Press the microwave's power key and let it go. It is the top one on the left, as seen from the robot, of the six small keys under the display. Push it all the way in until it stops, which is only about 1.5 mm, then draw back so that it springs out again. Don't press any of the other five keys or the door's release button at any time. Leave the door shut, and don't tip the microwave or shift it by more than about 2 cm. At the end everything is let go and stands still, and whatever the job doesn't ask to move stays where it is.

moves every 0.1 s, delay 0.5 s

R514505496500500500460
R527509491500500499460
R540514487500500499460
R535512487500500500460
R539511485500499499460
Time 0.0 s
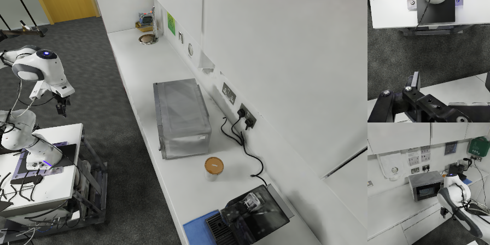C552 R340701419482598494482503598088e238644399

R543509484500498498460
R549509482500498496460
R538506484500498497461
R540507484500498496471
R543507484500497495480
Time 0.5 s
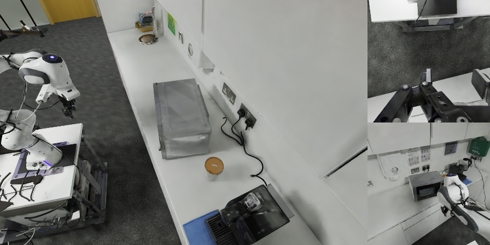C552 R349705418483598495484502599049e243642400

R549509482500497493489
R539506485500497495500
R540507484501497493500
R544508484501497491500
R549509482502497489500
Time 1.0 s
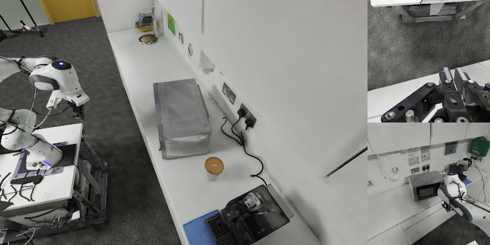C552 R364710414489599497483501599001e252640401

R537507485501497492500
R538509485502497491500
R541510487503497488500
R546511486504497485500
R547513486505497483500
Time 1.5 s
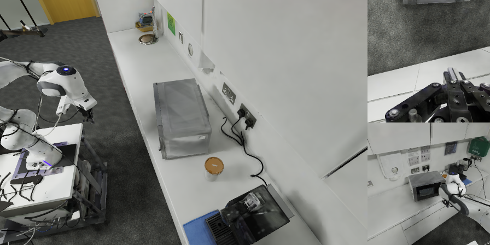C552 R376713410499600500482500598000e258639401

R548515487506496482500
R540512489506496484500
R540512490506496482500
R543512490506496480500
R532509493505497484500
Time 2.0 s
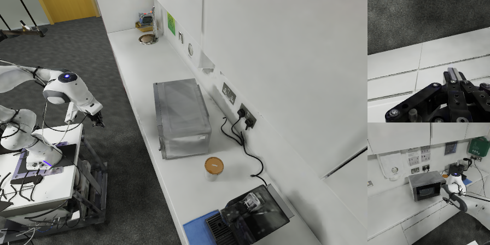C552 R392717406515599503480500598000e263638401

R533510493505497483500
R536509494505496480500
R541509494506496477500
R542511492506496476500
R542511491505496475500
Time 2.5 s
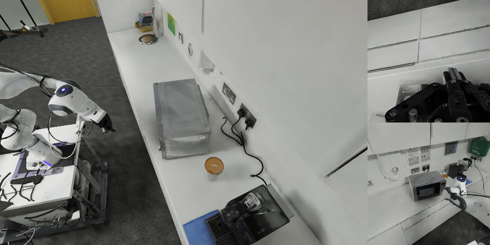C552 R407721402537592511478498597000e267638400

R537509492504496478500
R530507492501497482500
R530504492501498483500
R528499493499498486500
R531499493500498484500
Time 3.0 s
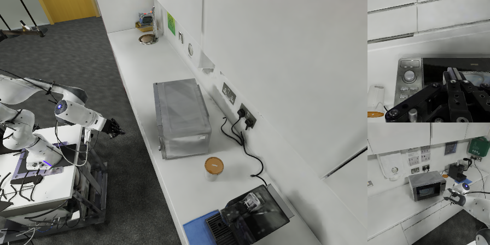C552 R420724401560577522473493596000e273638399

R528498494499498486500
R532499495501498483500
R537500494502497479500
R541500494503497476500
R542501491502497474500
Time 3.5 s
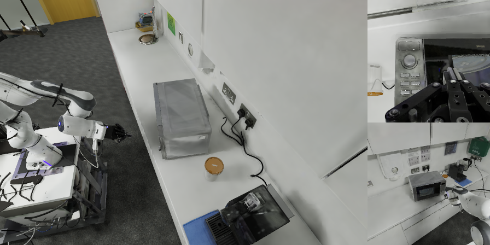C552 R428727400573562528470493595000e282639400

R534500490500498481500
R531500491500499482500
R529499494500499483500
R527498495501499483500
R522500494500500488500
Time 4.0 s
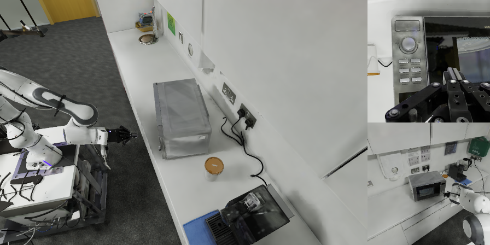C552 R437727401585540534466493594000e290641404

R519500493499500489500
R518497494499500489500
R518496495500499489500
R517497495500499489500
R517498495500500489500
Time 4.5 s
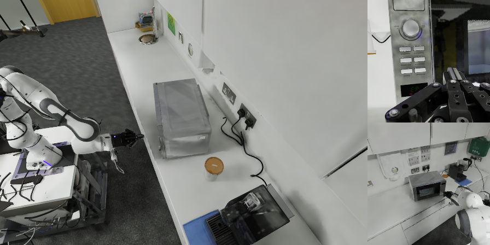C552 R445728400590522537463495593000e299643408

R516499495499500490500
R513500496499500493500
R510499496498500495500
R508498496498500496500
R507497497498501497500
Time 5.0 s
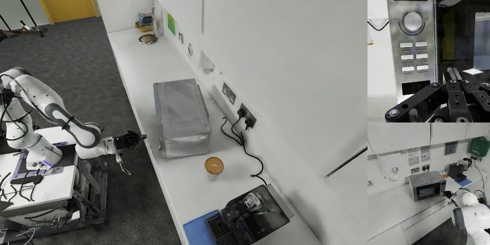C552 R449727400592511538462497592000e305646410

R507496496498501497500
R505498497
R504499499
R502501500
hold
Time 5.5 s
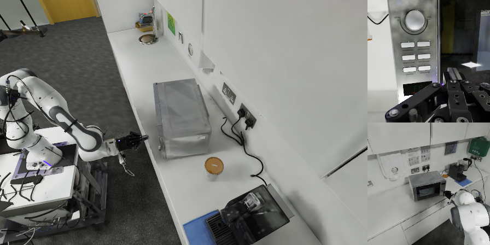C552 R450728400592506539461498592000e308648411

hold
hold
hold
hold
R502499499
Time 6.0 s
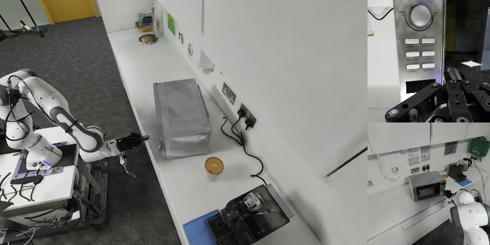C552 R452727399592505538462500593000e309648411

R505499498
R505499497
R507500497
R508501497
R508502498
R509502498
R510502497
R509501498
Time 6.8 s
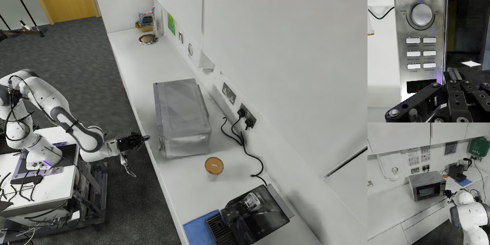C552 R453727398592505538462501593000e310649411

R509501497
R510501498503500502500
R509501498503500502500
R510501499503499502500
R511501499503500502500
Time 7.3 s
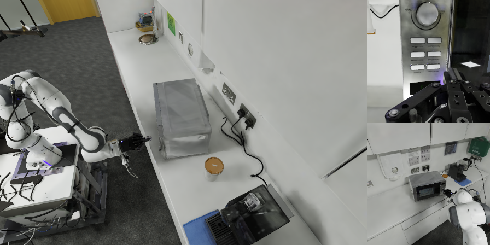C552 R456727397593505538462503593000e312650412

R509501499503500502500
R510501499
R510501499
R509501499
R510501500
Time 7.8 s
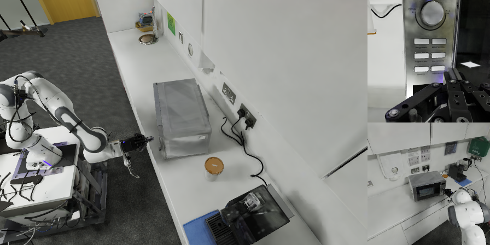C552 R458727397592505538462503593000e314651412

R511501501
R511501501
R512501500
R511501500
R511501500
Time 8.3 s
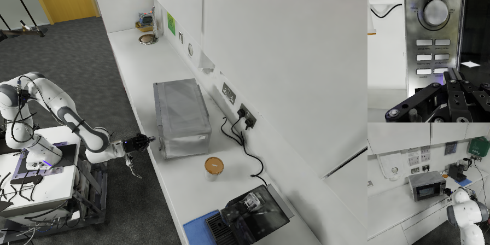C552 R461727397592505538462502592000e316653413

R511501500
R512501500
R512501499
R512501499
R514501500
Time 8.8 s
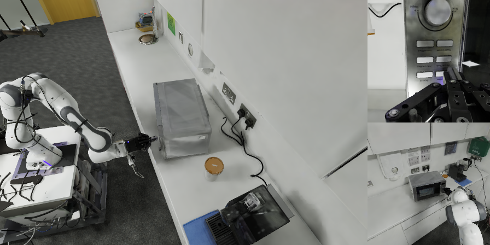C552 R464727398592504538462502592000e318654414

R500500500500500500500
hold
R499500500
hold
R487500498
R474500496
R465497495
R459491495
R459486496
R461484498
R460481500
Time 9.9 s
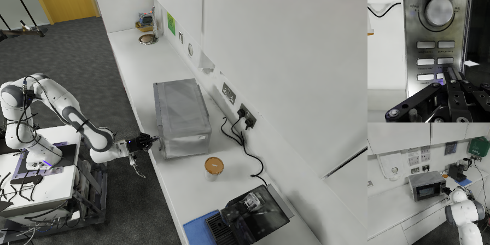C552 R464728398592504538462502592000e318654414

R458479500
R465483502
R472488503
R479494504
R484499505
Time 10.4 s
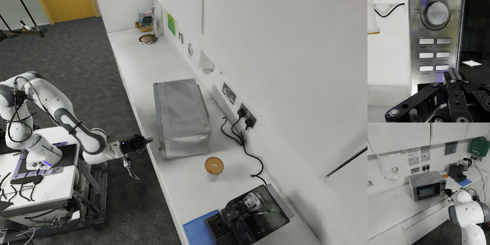C552 R456726395593503537463502593000e312650411

R487501504499499503500
R490501503
R493499502
R496498501
hold
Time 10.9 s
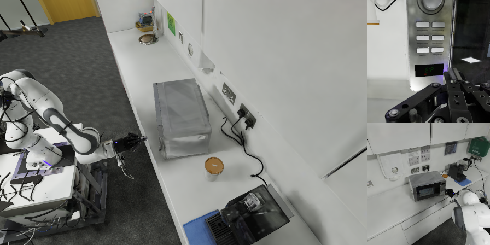C552 R449722394593502538462502593000e305646408

hold
R502501499
R502502500
R502502500
R502502500
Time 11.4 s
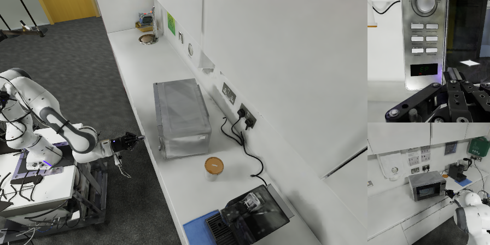C552 R446722395592504538462502592000e302645407

R502502499
R502502499
R502501499
R502501499
R502501499
R502501499
R502501499
R502501499
R502500499
R502499500
R502499500
R502499500500500499540
R501499500500500499540
R501499500500500499540
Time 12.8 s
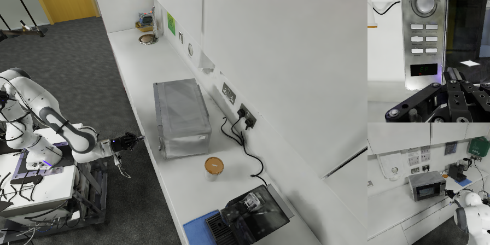C552 R446722395592505538462502592000e302645407

R500499500501500499540
R500499500501500500540
R500499500501500500540
R500499500501500500540
R500499500501500500540
